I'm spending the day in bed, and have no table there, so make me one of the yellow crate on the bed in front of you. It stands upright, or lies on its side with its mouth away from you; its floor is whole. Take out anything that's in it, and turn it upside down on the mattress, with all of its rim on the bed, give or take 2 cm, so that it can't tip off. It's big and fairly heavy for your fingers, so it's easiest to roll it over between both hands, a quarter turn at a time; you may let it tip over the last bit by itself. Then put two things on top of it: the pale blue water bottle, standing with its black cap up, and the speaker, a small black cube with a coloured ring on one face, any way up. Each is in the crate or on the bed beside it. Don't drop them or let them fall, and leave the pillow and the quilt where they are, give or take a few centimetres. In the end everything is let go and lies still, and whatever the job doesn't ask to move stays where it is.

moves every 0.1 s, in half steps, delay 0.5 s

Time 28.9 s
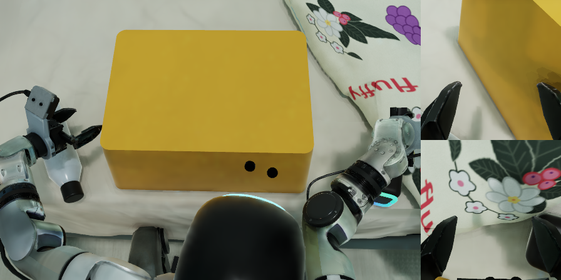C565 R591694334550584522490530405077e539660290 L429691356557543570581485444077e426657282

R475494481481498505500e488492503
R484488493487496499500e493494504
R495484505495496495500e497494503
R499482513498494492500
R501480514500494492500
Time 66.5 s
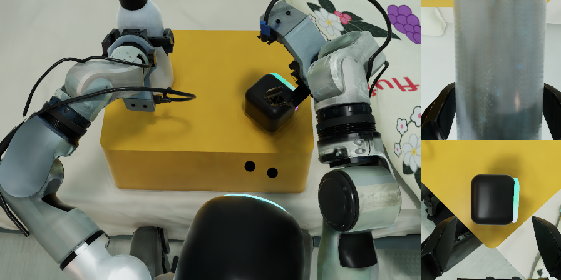C565 R524641343468588534574501568078e536608284 L467646373503554584400497505078e436624297

L504484466
L507486468
L508484471
L508486484
L509486486
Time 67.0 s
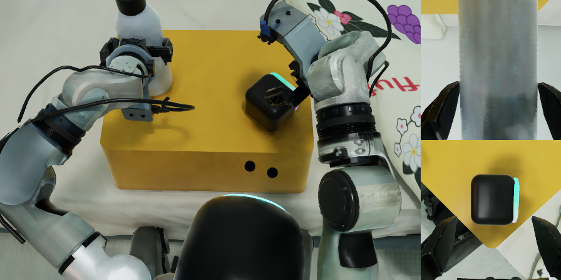C565 R524641343468588534574501568078e536608284 L466646367502555584400496505078e434623295

L507488484
L506486480
L506486482
L507486484
L507488486
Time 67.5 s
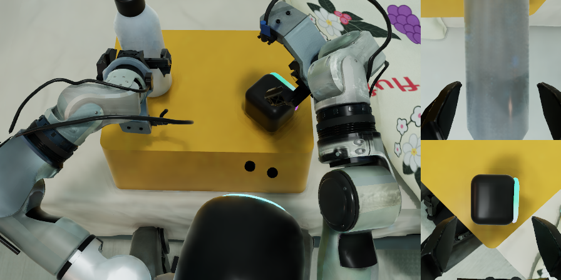C565 R524641343468588534574501568078e536608284 L466645362501555583400495505078e431623292

L505488486
L505488488
L505488488
L506490490
L504490491
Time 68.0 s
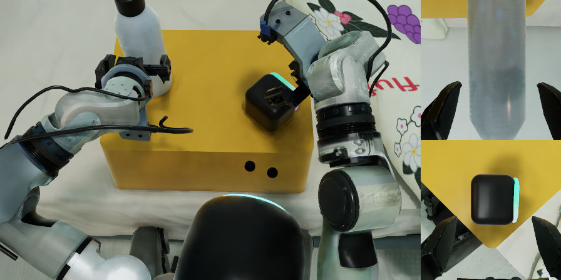C565 R524641343468588534574501568078e536608284 L466644358502555584400496505078e430623289

L504490493
L504490493
L504490493
L505490495
L505490495
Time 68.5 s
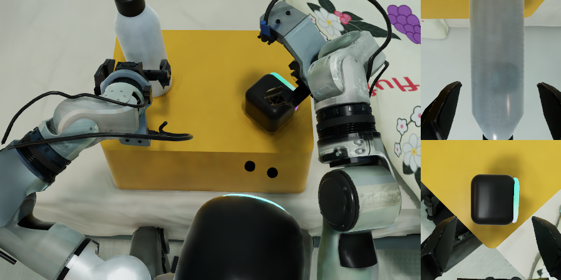C565 R524641343468588534574501568078e536608284 L467644356502555584400496505078e429622288

L505490495
L505490495
L503492495
L503492495
L503492495
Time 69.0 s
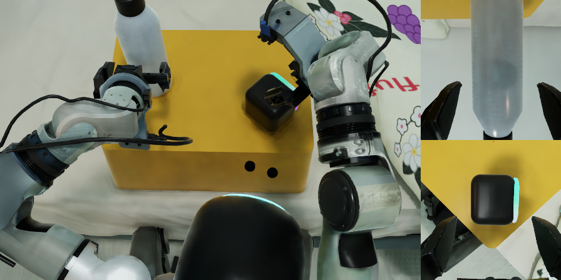C565 R524641343468588534574501568078e536608284 L467643355502555584400496505078e428622287

L505492495
L503490493
L503492495
L503492497
L504492501
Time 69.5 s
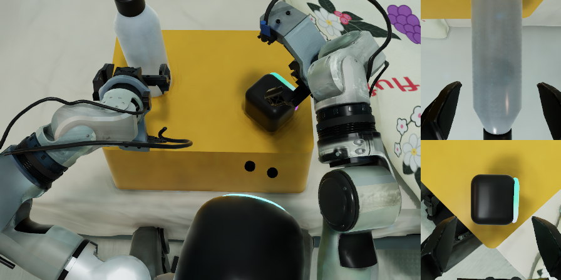C565 R524641343468588534574501568078e536608284 L467643354502555584400496505078e428622287

L502494501
L502494501
L504494501
L502494501
L502496500
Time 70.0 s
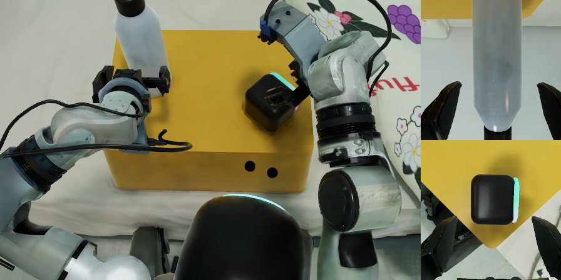C565 R524641343468588534574501568078e536608284 L467643353502554584400496505078e428622286

hold
hold
hold
hold
hold
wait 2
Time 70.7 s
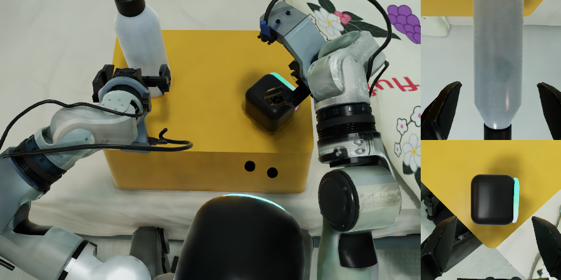C565 R524641343468588534574501568078e536608284 L467642353503554584400497505078e428622286

hold
hold
hold
hold
hold
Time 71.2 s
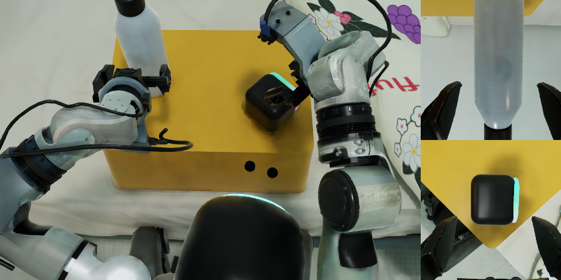C565 R524641343468588534574501568078e536608284 L467642353503554584400497505078e428622286

hold
hold
hold
hold
hold
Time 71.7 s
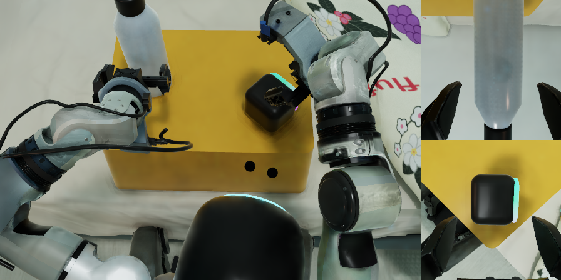C565 R524641343468588534574501568078e536608284 L467642353503554584400497505078e428622286

done
